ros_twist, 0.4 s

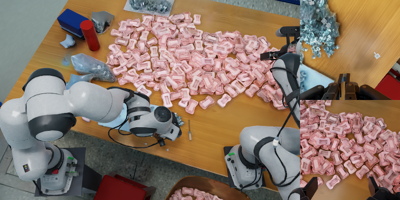R 348 -530 407, 47 1 -88, 1 -100 0, 90. L 110 -37 48, 2 2 -100, -96 -29 -2, 8. Camera -227 12 1225, 43 -1 -90, -3 -100 0

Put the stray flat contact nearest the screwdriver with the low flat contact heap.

right_twist: {linear: {x: 0.000, y: 0.000, z: 0.000}, angular: {x: 0.00, y: 0.00, z: 0.00}}
right_gripper: {position: 0.090}
left_twist: {linear: {x: 0.058, y: 0.126, z: 0.013}, angular: {x: 0.00, y: 0.00, z: -0.11}}
left_gripper: {position: 0.000}
